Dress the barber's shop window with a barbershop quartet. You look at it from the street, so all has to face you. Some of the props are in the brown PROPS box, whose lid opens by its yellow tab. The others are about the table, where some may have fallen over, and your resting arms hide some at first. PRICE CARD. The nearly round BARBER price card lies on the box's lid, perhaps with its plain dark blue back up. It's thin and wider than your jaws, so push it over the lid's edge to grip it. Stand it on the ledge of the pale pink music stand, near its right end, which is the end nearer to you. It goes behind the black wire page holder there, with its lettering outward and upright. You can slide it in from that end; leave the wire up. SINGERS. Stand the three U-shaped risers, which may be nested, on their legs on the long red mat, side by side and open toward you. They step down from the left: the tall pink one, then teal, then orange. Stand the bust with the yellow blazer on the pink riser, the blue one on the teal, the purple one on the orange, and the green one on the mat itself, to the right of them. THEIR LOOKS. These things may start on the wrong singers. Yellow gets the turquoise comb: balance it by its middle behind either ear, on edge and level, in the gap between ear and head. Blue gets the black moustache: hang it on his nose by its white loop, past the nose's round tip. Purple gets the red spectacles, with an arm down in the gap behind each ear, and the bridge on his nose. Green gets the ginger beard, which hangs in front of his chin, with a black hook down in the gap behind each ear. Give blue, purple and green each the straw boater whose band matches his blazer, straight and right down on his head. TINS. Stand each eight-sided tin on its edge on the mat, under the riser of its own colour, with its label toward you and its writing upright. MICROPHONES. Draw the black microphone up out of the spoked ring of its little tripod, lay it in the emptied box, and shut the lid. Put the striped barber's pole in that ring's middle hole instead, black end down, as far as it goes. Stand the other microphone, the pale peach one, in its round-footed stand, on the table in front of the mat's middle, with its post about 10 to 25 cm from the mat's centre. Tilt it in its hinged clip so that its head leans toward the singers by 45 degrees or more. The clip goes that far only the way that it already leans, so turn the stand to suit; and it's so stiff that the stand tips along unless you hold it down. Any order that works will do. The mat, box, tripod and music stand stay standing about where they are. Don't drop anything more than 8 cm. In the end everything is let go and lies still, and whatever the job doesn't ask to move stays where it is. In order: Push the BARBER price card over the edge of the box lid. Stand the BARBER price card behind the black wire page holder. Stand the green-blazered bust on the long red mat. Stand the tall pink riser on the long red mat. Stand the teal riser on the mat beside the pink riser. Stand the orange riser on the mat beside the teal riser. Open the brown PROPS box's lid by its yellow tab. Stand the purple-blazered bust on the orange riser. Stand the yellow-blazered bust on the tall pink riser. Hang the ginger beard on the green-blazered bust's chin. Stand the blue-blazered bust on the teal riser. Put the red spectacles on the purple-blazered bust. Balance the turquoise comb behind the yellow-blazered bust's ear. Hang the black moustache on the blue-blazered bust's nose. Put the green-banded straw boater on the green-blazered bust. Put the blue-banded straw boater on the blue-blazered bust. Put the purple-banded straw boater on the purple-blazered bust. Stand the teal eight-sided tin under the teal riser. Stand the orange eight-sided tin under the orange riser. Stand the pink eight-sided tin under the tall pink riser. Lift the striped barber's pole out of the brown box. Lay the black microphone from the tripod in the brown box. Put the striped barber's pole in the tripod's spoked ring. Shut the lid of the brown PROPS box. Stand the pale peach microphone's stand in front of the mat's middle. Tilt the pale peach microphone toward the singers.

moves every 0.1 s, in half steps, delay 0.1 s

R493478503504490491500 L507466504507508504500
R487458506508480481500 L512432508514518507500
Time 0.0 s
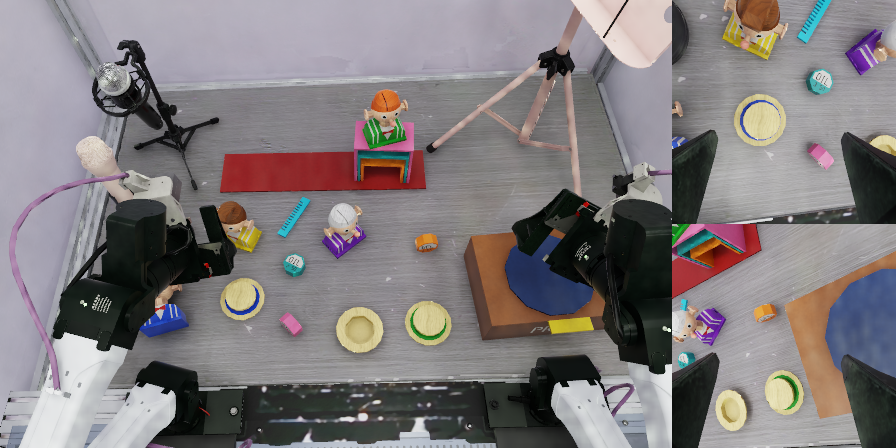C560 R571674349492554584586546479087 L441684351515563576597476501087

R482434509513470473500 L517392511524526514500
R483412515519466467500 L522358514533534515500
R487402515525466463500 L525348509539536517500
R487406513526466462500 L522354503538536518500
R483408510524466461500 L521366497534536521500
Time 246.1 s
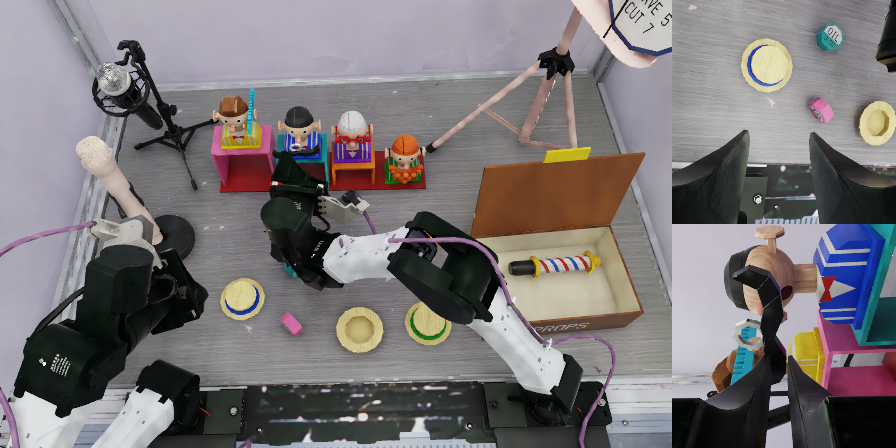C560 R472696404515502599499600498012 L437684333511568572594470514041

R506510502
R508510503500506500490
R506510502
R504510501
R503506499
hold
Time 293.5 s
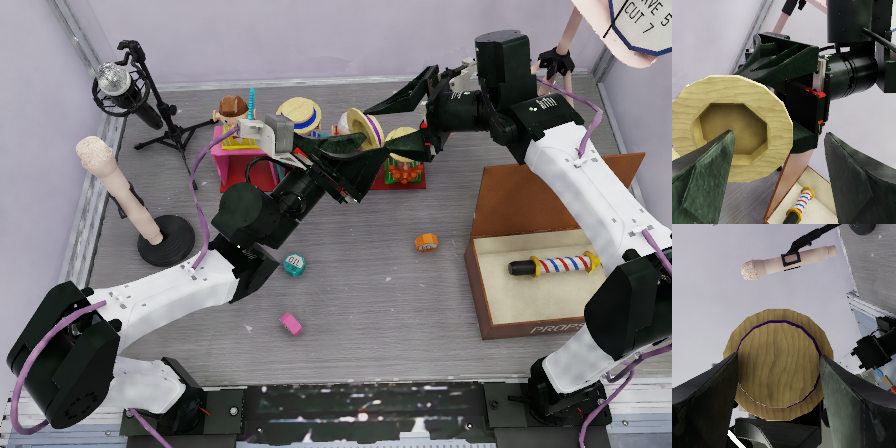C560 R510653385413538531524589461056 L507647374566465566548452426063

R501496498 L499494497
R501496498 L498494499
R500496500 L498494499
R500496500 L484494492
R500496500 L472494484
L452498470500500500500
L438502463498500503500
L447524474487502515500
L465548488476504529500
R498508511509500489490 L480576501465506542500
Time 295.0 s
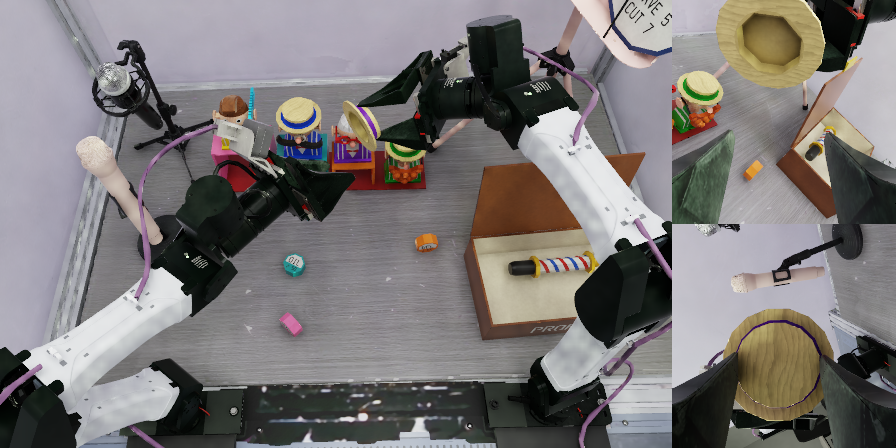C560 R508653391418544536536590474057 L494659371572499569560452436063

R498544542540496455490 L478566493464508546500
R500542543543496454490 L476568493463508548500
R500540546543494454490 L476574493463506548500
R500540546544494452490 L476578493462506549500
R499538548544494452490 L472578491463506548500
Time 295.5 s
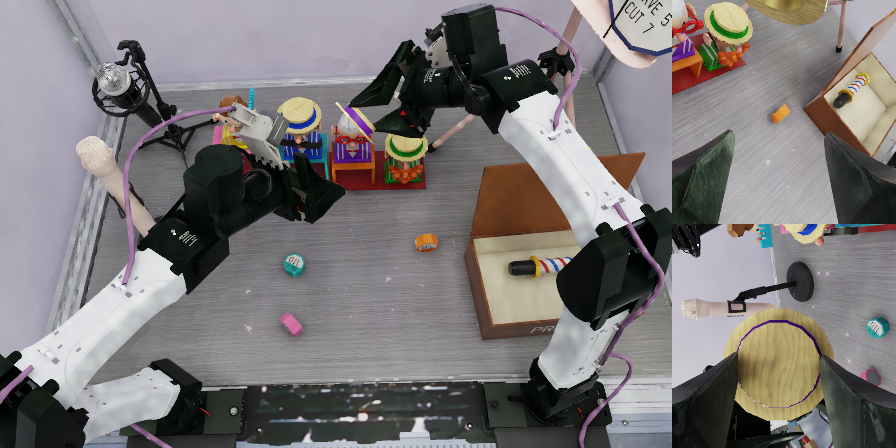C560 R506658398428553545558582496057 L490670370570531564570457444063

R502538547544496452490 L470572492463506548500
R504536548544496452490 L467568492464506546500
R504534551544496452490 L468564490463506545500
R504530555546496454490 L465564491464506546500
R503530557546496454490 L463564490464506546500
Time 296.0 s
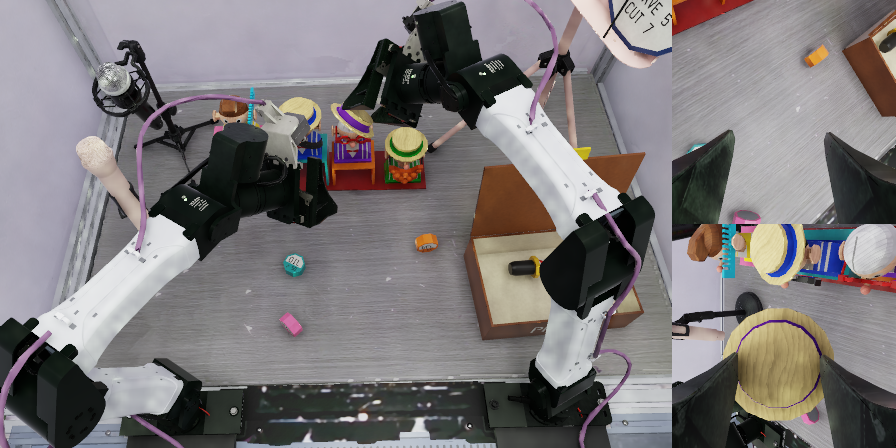C560 R505664405440558555576564515057 L486682370560561551579465449063

R503526557547496455490 L462564489466506547500
R501518563552496455490 L463562487466506547500
R499510567553496456490 L460560488466504547500
R498508568555498457490 L460558488466504547500
R499510569553498456490 L457556488466504547500
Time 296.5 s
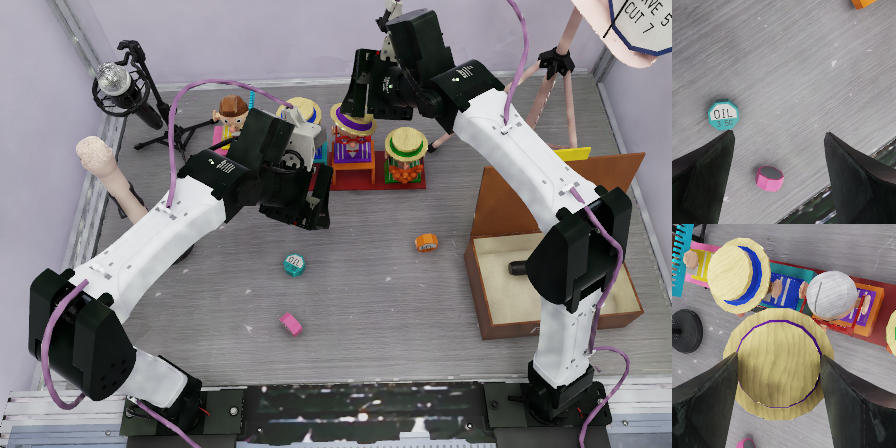C560 R504669411451559564587540529057 L482693370545582536584474452063

R499512569553498456490 L457556488467504550500
R499528567548498457490 L456556487467504550500
R498544564541498457490 L455554484467504550500
R499562552526500465490 L453554483465504549500
R499572540513502473490 L455552482465506549500
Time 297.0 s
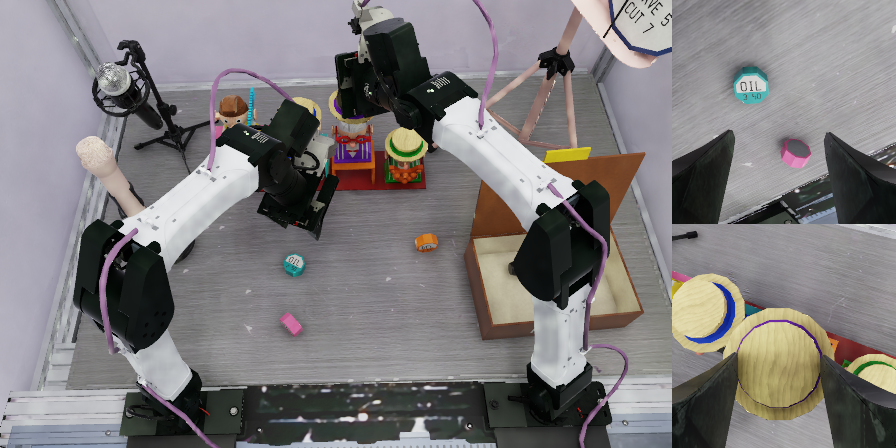C560 R502673420462552577592509539057 L477705370521597516588488455063

R503554528507502483490 L462552482471506543500
R505532518507502490490 L466548479477506535500
R504514512507502493490 L471540478482504527500
R502506511508502496490 L478530483487504520500
R503508509507502497490 L481520485489504517500
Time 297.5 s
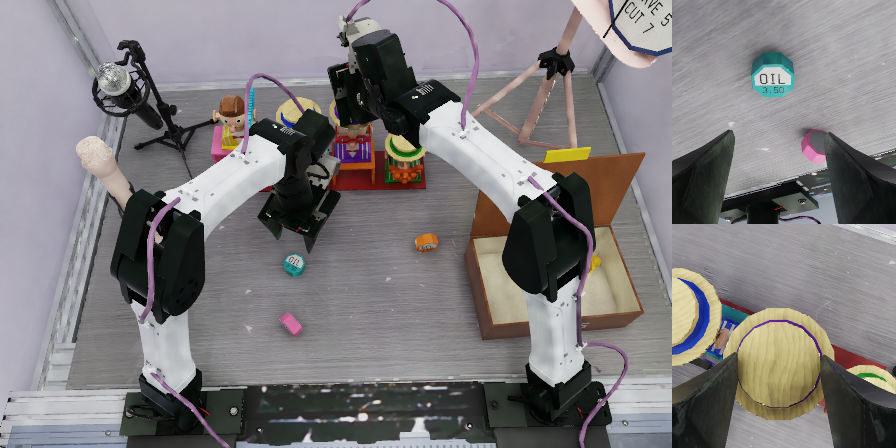C560 R502679423465554577592503539057 L473714369505600504589497454063

R503508509507502497490 L484522484491504513500
R503508507505502496490 L487520484492502512500
R502504504 L488522485493502510500
R501498503 L488528485493502510500
L488532485493502510500
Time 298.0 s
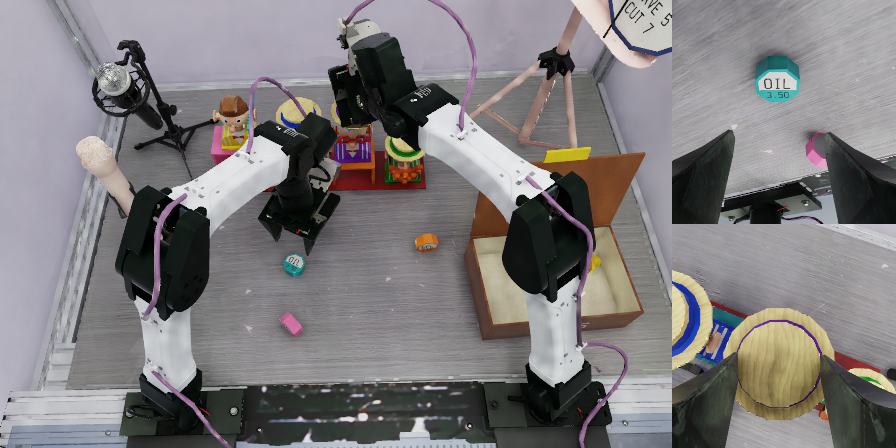C560 R502680424467552578592501539057 L472717370503600503588498453063

L488532485493502510500
L488526485493502510500
L490518486494502508500
L491514484494502508500
L490512483494502508500
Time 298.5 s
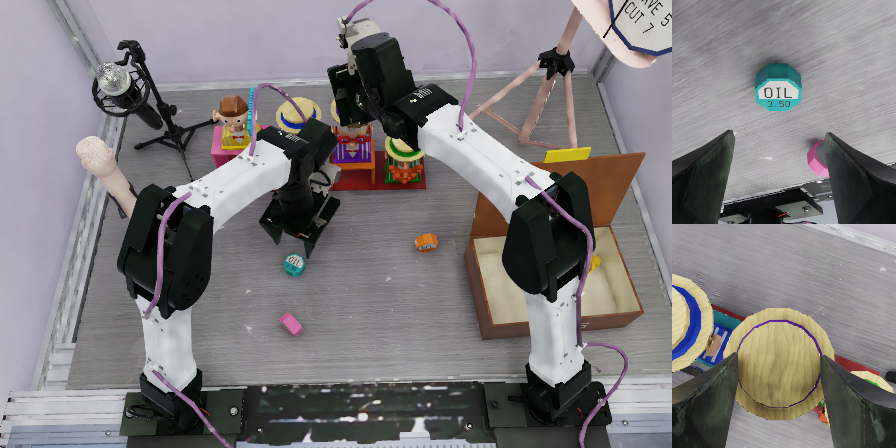C560 R502680424467552579592500539057 L472719370503600503588499453063

L490512483493502510500
L490510483493502510500
L490508483493502507500
L490506486493500507500
L489504488494500506500
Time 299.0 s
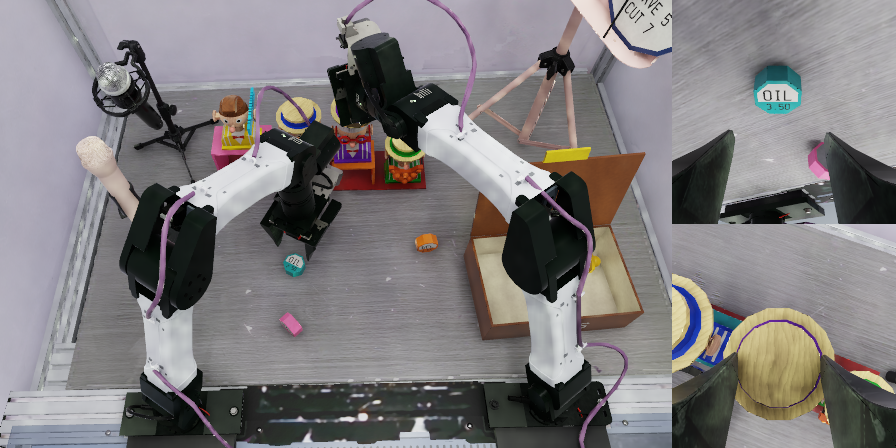C560 R502680424467552579592500539057 L472721369501600502588500453063

L493502493
L496500495
hold
hold
hold
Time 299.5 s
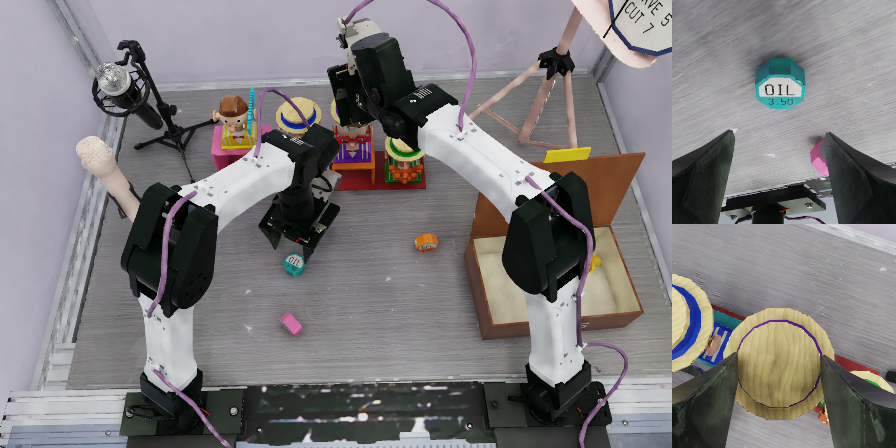C560 R502680424467552579592500539057 L471721368499600500588501453063

hold
R500512500 L502524504
R497520501497500498490 L502544504
R498524503 L503552502
R494520506497500498490 L503554509
R494524506 L506544516507498497500
R494524506497500498490 L507536522509498494500
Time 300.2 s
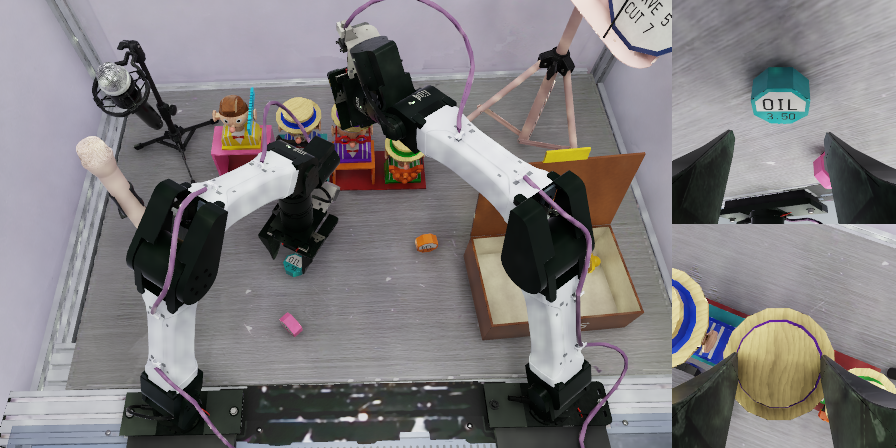C560 R502682424467554578592500539057 L470728366496600496588501452063

R495522504 L507532519508498496500
R497518505497500498490 L507528519508498496500
R497516505 L506524516508498496500
R497516505 L504522515506498494500
R497516505 L504514515505498496500
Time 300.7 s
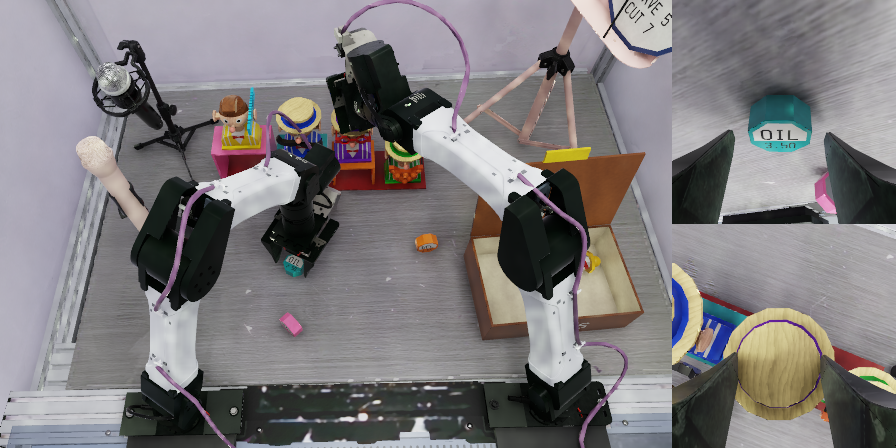C560 R502686424468556577592499539057 L470734366497600498588501452063

R497516505497500498490 L504510515505498496500
R497516505 L504506515505498496500
R497514505 L504504515505498496500
R497508505 L504502512505498496500
R499504504 L504502512
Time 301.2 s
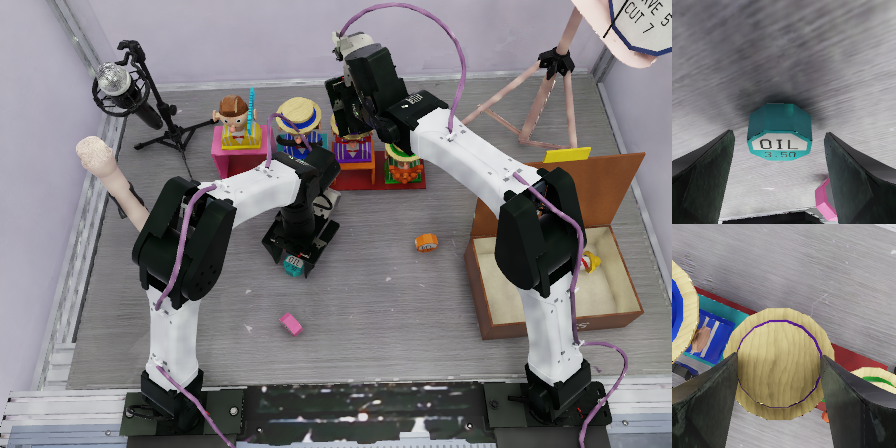C560 R502688424468557576592499539057 L470734367498600498588501452063

R499504504 L503502509
R499502504 L503502507
R499502504
hold
hold
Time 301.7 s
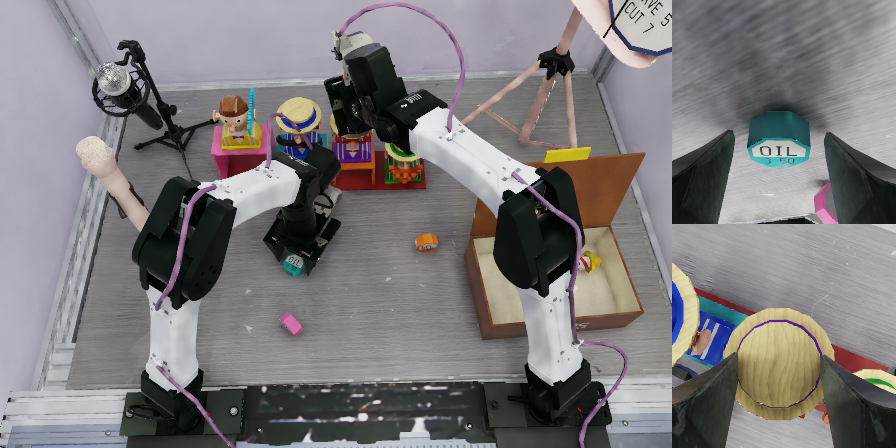C560 R501688425468557576592499539057 L471735368499600500588501453063

hold
hold
R503502499500500500522 L498498499500500500460
R503502499500500500522 L498498499500500500460
R501502498500500500521 L498498499500500500460
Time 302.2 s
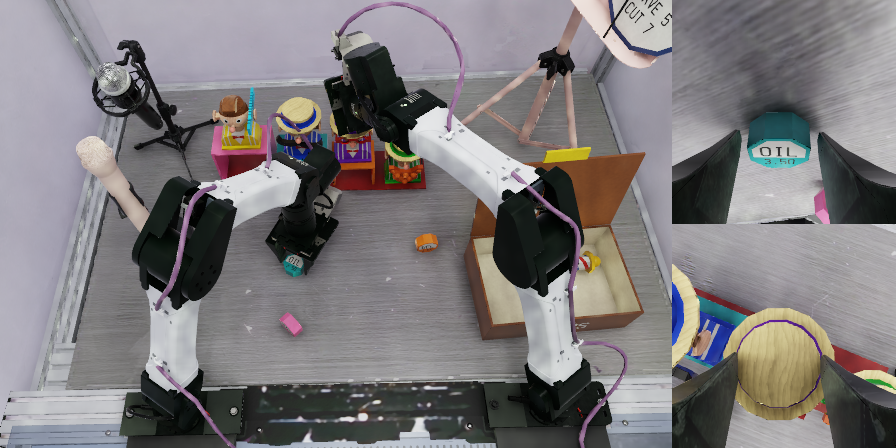C560 R501688424469557576592499539075 L471735368499600500588501452039

L498498499500500500461
R500496500 L498498499500500500461
R500496500 L498498499500500500461
R500496500
R500494500
R500496500
R501476498505500503500 L503484499505500496490
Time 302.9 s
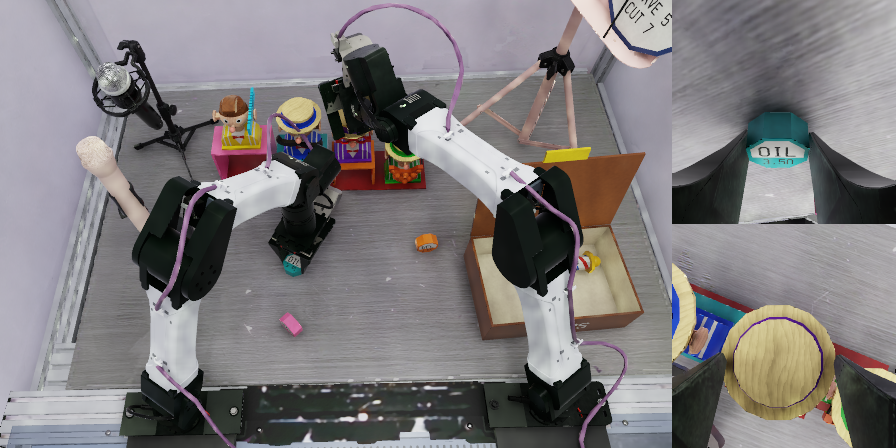C560 R501689424469558575592499539077 L471735368499600500588501453040

R502454497508500506500 L507468500512502493490
R513422485511504512500 L509448504522500488490
R524394471514510519500 L514426514534498482490
R541386450511518527500 L520424528543496478490
R553386439508526532500 L523432537548492479490
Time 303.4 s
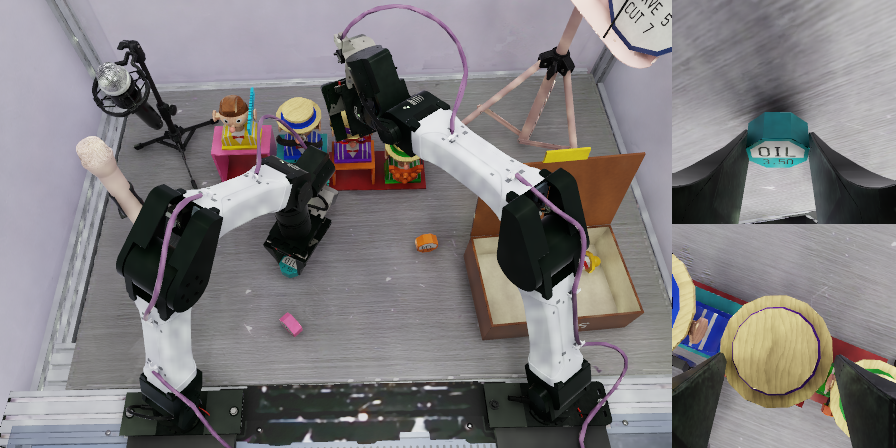C560 R504685421469557576593501537077 L470729366504600509588500453040

R553408442505530532500 L523452537541490482490
R555428443500532532500 L522464536540486483490
R556448441496534531500 L524464536541486482490
R555460443494534527500 L526462537541486482490
R558456438494534527500 L530454542545486480490
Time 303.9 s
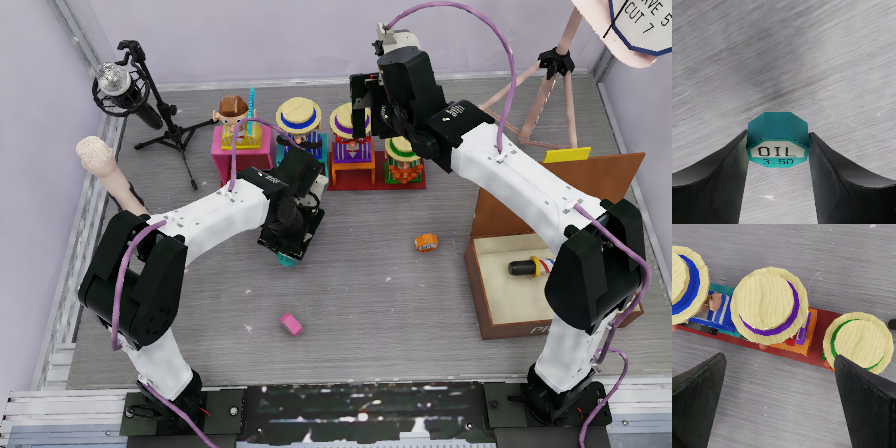C560 R512674410471552580596515524077 L469725368509596526591502458040

R562454433494536527500 L531452547546486478490
R563460434492534526500 L530454544545486480490
R568464430491534525500 L529454546545486480490
R568470430489534524500 L530452552547486481490
R571478430487534523500 L530454552547486481490
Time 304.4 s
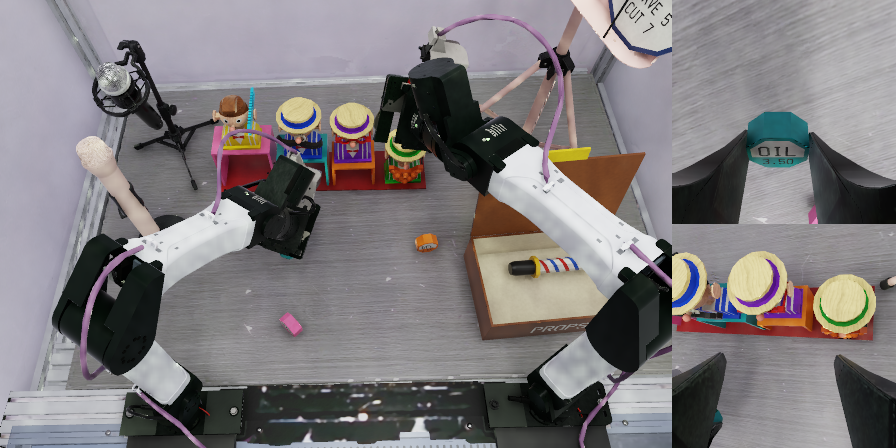C560 R522666398477550583595531507077 L470721371514589544593503464040

R571480427486536522500 L529452553548486482490
R573482426486536522500 L528450555549486480490
R576486426484536520500 L527448557549484480490
R578492423485536519500 L528446559551484478490
R581494422483536518500 L528444559551484478490
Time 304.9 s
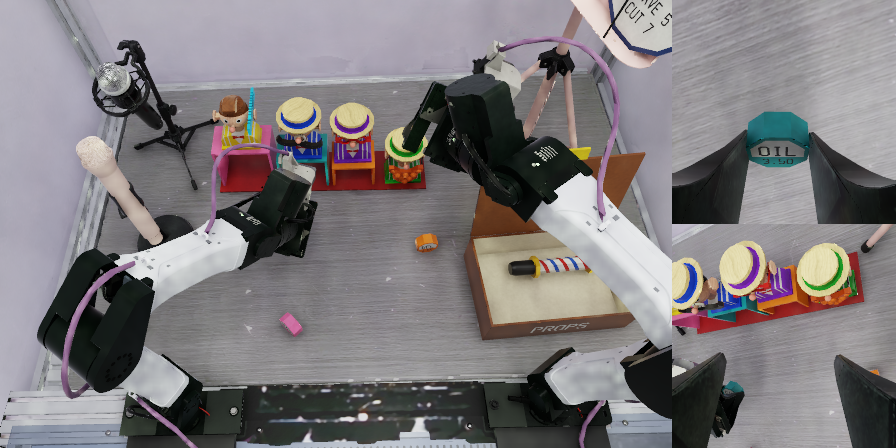C560 R534660384485552584588546488077 L470720376514577563596505472040

R583498423483536518500 L529442558552484480490
R564504444485528512500 L529444551544488481490
R566510445484528509500 L528440552545488480490
R568514442483528508500 L528440555545488480490
R579516433482532509500 L525440556548486479490
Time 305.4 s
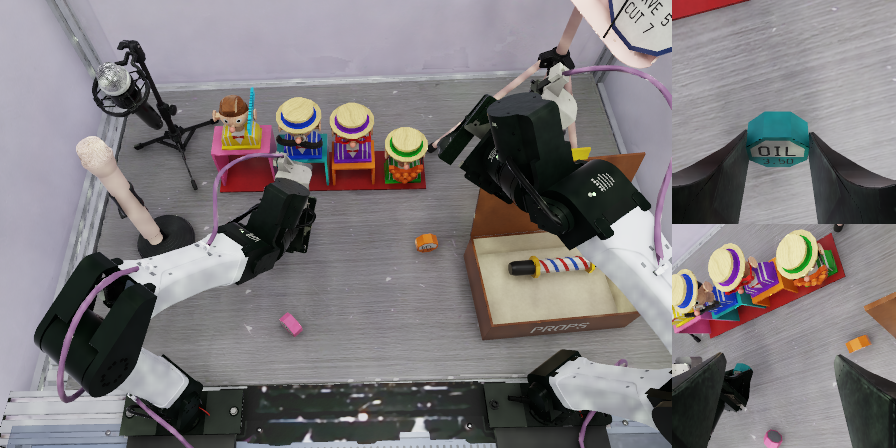C560 R543657374491554583580554474077 L471719381513565574597506477040

R566512445486526507500 L525444548541488482490
R571514444486528507500 L526448554544488481490
R573524445484528506500 L526454558543488483490
R583532440482532505500 L524462562546488482490
R563526449483524503500 L524464550538492487490
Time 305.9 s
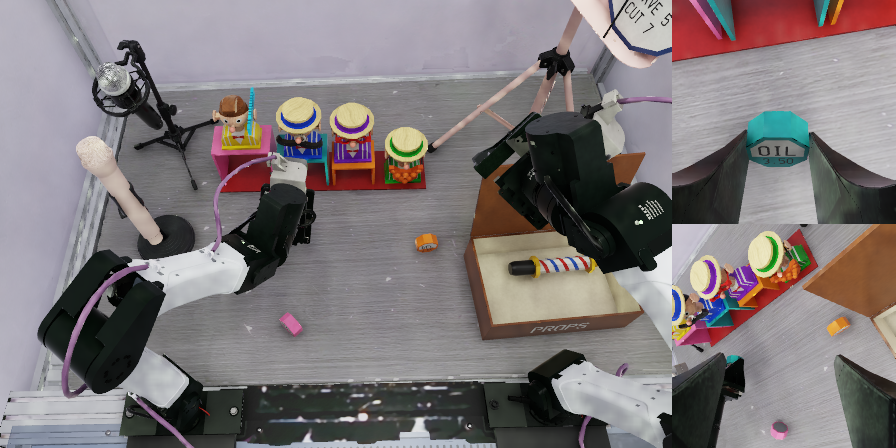C560 R555657364499558581571558460077 L472716387512551585599504484040

R563532453483524503500 L520458552541490486490
R566544460483524503500 L519454558542490485490
R579556457481528504500 L516458566543488486490
R554548462482518502500 L513462552537490488490
R547546469485516504500 L514458548537490488490
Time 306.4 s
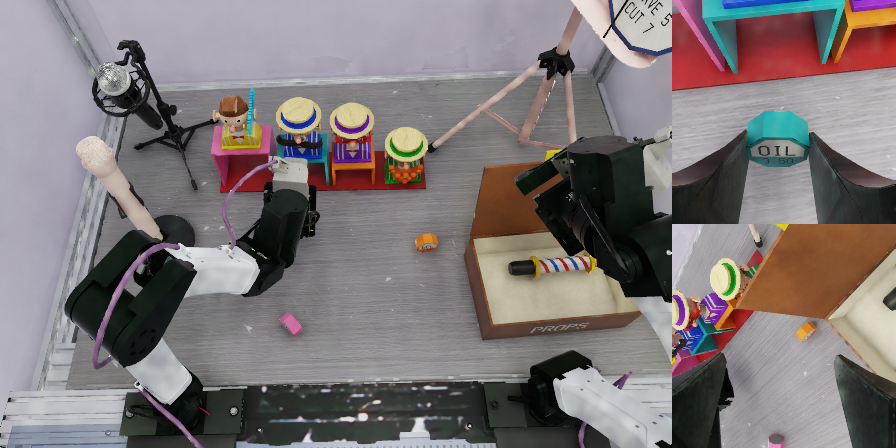C560 R572663356514563576558557442077 L473718394509537592599503489040

R545552480488514504500 L511452548538490487490
R560570482485520504500 L512456551539490485490
R543554490489512502500 L510462543532492488490
R534544503495510504500 L508460542532492488490
R532544517499510504500 L508454542535490487490
